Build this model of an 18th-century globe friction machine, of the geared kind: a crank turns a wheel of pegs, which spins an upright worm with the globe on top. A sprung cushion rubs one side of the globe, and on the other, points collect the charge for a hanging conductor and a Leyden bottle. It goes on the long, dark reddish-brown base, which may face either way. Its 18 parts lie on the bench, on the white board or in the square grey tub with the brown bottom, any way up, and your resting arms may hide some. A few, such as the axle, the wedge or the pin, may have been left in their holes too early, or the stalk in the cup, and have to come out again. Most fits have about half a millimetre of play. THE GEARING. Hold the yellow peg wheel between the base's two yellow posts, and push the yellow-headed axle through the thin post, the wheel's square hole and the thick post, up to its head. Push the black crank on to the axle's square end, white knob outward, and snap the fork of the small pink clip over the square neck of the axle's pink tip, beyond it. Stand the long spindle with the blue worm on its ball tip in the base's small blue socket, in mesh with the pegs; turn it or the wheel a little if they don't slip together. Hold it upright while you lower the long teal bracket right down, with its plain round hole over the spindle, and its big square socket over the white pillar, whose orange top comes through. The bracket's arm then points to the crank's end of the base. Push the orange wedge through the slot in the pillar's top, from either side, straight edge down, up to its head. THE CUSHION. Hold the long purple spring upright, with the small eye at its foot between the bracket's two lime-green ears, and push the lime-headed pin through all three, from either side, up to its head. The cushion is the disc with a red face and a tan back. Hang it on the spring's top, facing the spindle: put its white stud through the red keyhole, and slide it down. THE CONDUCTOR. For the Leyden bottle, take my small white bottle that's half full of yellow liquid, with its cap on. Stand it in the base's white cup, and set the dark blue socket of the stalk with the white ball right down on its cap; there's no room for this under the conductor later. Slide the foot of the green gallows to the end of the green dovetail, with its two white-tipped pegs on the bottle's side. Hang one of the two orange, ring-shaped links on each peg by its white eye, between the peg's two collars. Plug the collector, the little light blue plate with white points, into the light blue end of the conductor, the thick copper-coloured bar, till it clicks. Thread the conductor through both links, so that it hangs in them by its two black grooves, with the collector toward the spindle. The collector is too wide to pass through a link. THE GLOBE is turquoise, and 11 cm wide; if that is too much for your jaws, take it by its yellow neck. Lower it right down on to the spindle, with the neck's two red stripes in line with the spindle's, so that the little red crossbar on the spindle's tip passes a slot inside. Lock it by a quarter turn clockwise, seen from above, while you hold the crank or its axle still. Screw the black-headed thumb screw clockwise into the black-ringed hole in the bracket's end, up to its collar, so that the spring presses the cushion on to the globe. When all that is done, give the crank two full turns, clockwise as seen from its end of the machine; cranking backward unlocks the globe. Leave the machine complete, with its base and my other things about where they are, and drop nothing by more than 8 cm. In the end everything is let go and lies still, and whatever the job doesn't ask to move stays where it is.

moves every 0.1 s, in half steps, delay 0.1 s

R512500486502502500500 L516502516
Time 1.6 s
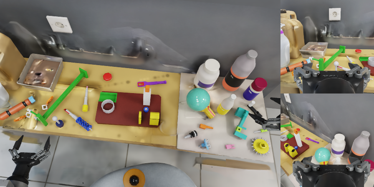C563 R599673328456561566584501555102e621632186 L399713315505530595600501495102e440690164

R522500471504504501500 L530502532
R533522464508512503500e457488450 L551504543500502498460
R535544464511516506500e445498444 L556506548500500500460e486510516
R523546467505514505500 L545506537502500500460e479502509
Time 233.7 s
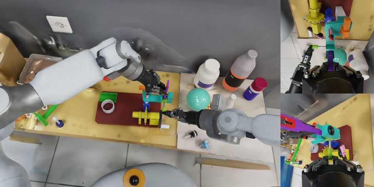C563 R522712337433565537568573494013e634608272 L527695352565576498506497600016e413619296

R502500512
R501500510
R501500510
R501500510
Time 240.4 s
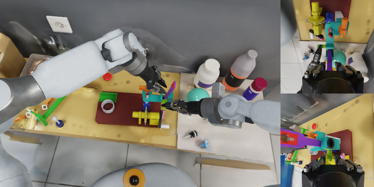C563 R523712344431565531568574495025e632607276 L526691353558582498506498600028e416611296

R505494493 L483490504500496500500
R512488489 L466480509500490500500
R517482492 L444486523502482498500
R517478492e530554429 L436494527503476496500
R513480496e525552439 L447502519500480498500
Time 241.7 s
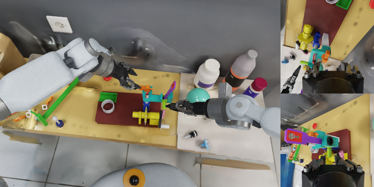C563 R527708342431565531567574495025e638617263 L498696366557579521470497595061e398613285

L461528517500486500500
L449532529502480500500
L440544528498476498500
L462530515498484498500
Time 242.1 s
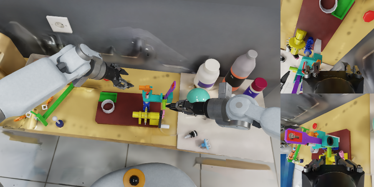C563 R527708342431565531567574495025e638617263 L489702371555579528458496591061e395615283

L461530519500484498500
L454534526500480498500e489508490
L442544528498476498500e489512490
L455530520500484500500
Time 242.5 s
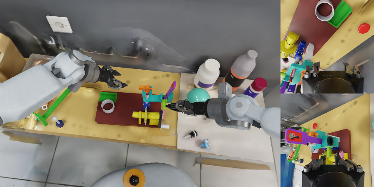C563 R527708342431565531567574495025e638617263 L481708376552578535447497584061e392619281

L457530518500484500500
L450536525500480498500
L439544530500476498500
L459528521500484498500
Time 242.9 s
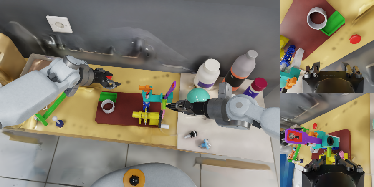C563 R527708342431565531567574495025e638617263 L471715380547577542436497577061e391622279

L463526519500484498500
L451532530500478498500e497516495
L439542530500474498500e497522495
L457530518500484500500
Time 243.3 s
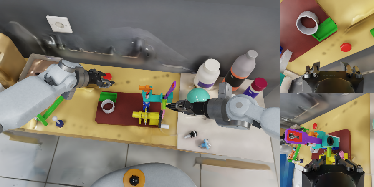C563 R527708342431565531567574495025e638617263 L463721385542576549426498567061e390626278

L468530514500486500500
L469528522500482498500
L471530518500482498500
L477520519500486498500
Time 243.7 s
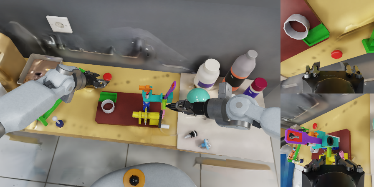C563 R527708342431565531567574495025e638617263 L456727389536576554418498558061e390630278

L488510511500492498500
L492510511
L494512511500496500500
L494514511
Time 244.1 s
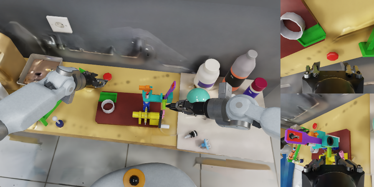C563 R527708342431565531567574495025e638617263 L454730391534576556415499553061e391632278

L495512509
L495510507
L495510507500498500500
L495510507
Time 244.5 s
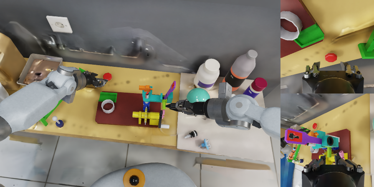C563 R527708342431565531567574495025e638617263 L453732393533576556415499552061e392634279

L495510507
L495506505500498500500
L498504502
hold
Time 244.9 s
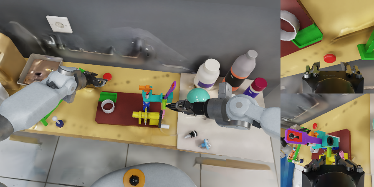C563 R527708342431565531567574495025e638617263 L453733394533576557414498552061e393635280

hold
hold
L505512509
L510524517
L513532520500498498500
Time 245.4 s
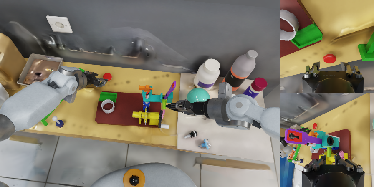C563 R527708342431565531567574495025e638617263 L454735395533576557414499552061e394636281

L507530519
L502520512
L502514512
L502514512
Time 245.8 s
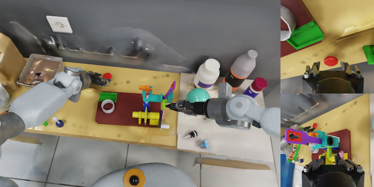C563 R527708342431565531567574495025e638617263 L456740398533575557414499551061e398639284

L503514510
L499510508
L499510508
L501510506
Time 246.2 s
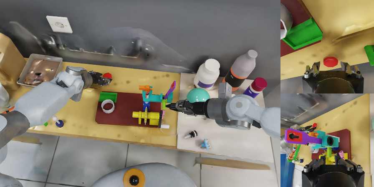C563 R527708342431565531567574495025e638617263 L457742400533575557414499551061e401641286

L501512506
L501514508
L499510506
L498506502500500500460
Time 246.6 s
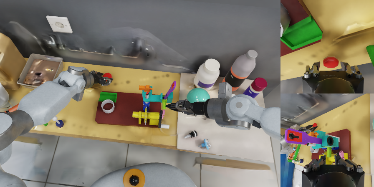C563 R527708342431565531567574495025e638617263 L458744402533575557414500551061e403642287

L494502501500500500460
L496502499500500500460
L496502499500500502460
L496502499500500502460
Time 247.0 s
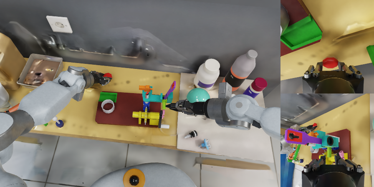C563 R527708342431565531567574495025e638618262 L458744402533575557414500551044e403643287

L498502498500500500460
L498502498
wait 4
R515490492505502505500 L500486498499498494490
R529480482511504508500 L505472497496496487490
R538472473514508514500 L515452496495494479490
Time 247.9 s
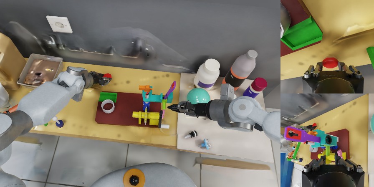C563 R529708340431565532567574497025e639625254 L458743401535575556413503550044e402642286

R545470466516508514500 L525440495495494477490
R541484469511508512500e490506400 L521452495496494483490
R541492463507504507500e498462427 L530450490497496481490
R550504448506500503500 L539444481495494477490
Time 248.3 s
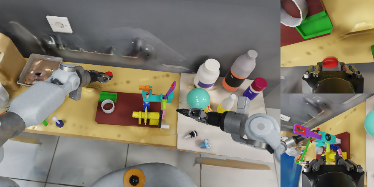C563 R537702334427554541561580503025e636642225 L461735399542572555413517546044e398641283

R556504445505504505500 L541440479495494475490
R556498449e486450425 L548440476497494475490
R555496451498502500500e497422451 L546442474495494477490
R556504445495500495500 L549444468495496477490
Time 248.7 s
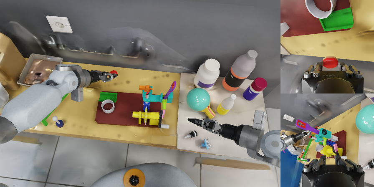C563 R547701324426551544558581506025e633636209 L468725393551567554414533540044e393640279

R542504459489500494500 L551444469495494477490
R526500475483498492500e512434516 L549446466495494475490
R518494484484496488500e521422537 L551444467495496475490
R510502485486494488500 L547446466493494477490
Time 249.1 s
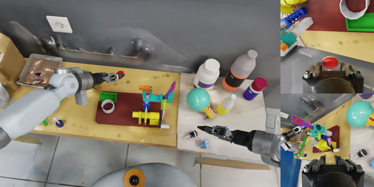C563 R555701317428557538562579499025e633625206 L477716386559560554420549534044e388641274

R503502492487494490500 L549442466495494477490
R498502498489496492500e514456544 L549444464495496475490
R498502498493496495500 L547446464495494475490e485520474
R499504496 L543446466495494477490e487522474
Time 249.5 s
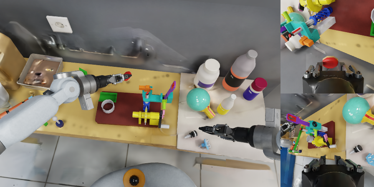C563 R556701315430565531567574494025e636616213 L486706379566552554428563528044e385642269

Re504468517 L548444462493496475490
Re503460521 L547444464495494477490
R501504496 L545446464495494477490
R500504498 L548446460495496475490
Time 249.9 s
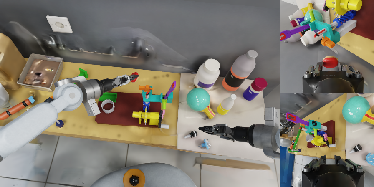C563 R556701315431565530567574494025e636611216 L495697371571543555438576521044e383645264

Re501466518 L545448464495494477490
Re501456524 L550450462493494477490
R503504496 L552448463493496477490
L550452462493496477490
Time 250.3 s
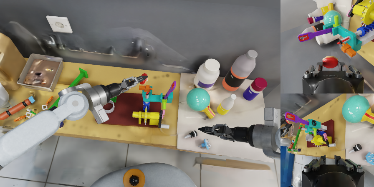C563 R556702315431566530567574494025e637607218 L504687364575534556451586514044e382649261

L549454466495494475490e508536489
Re499462522 L547462468495496477490e510538489
Re499458524 L533474478496498485490
R501504494 L528478486498498488490
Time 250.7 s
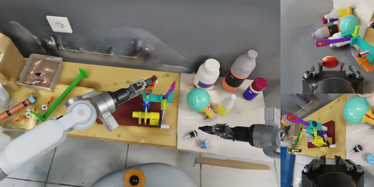C563 R556701315431565530567574494025e637605220 L513681357578525558464593509044e383654259

L530480488496496485490
L532482484496498485490
Re497468520 L526482487498498488490
Re497466522 L519484493497498490490
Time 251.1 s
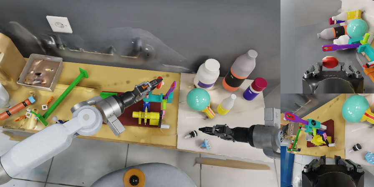C563 R556701315431565530567574494025e636602221 L518679355578520559472596505044e384657259

R499504496 L517488494499498492490
L514492498499498494490
L515494496499500494490
Re496474518 L512494498499500494490
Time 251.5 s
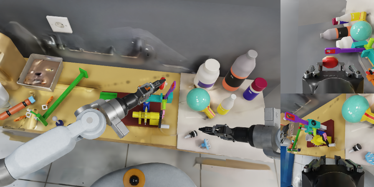C563 R556702315431566530567574494025e636599224 L521678353578517560476597504044e386660259

Re495472520 L512496500499498494490
R501504496 L512496500499498494490
L510496499
L506494501
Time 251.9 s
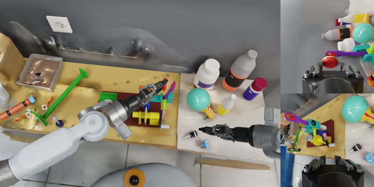C563 R556702315431566530567574494025e636597225 L523678352579515560480598502044e387661260

L502494502
L502494502
L502494502
L502494502
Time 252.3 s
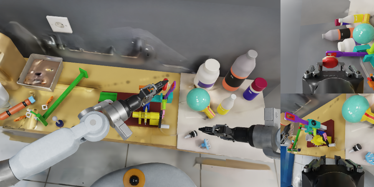C563 R556702315431566530567574494025e636596226 L523678352579515560480598502044e387662260

L502494502
L502496502
hold
hold
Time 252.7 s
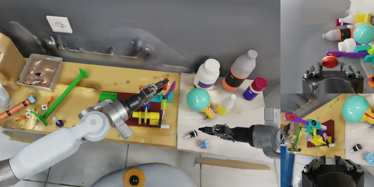C563 R556702315431566530567574494025e636596226 L523678352579514560480598502044e387662260

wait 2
L504502503
L510502503
L514504502500502502490
L510504501
L504504501
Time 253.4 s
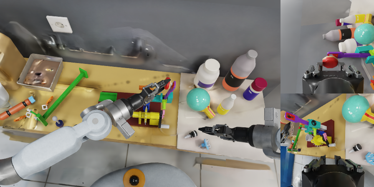C563 R556702315431566530567574494025e636596226 L525677353579514560480598502044e388662261

L500506498
L501506496
L501504496
hold
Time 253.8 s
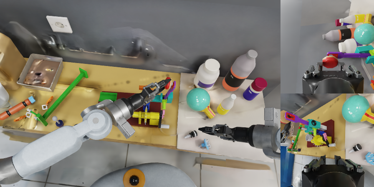C563 R556702315431566530567574494025e636596226 L525678353579515560480598503044e389662262

hold
hold
L500502498
L500504498
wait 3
